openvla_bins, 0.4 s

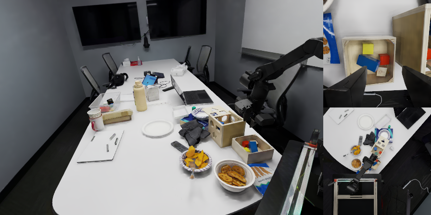R 398 67 768, 0 82 57, -19 -56 81, 43. Camera 602, -10 -91 -41

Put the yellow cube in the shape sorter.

129 128 126 129 127 126 129
